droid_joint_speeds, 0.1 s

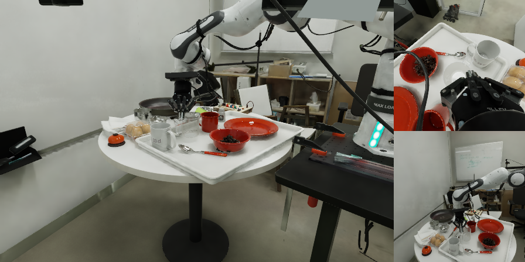R joints -1 68 9 -56 22 101 51, 664 168 104, -39 47 -79, 81 58 -5, 6. Camera -42 846 408, 63 -69 -35, -74 -67 0

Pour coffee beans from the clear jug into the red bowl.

[0.00, 0.09, 0.01, 0.09, 0.00, 0.00, 0.00, 1.00]
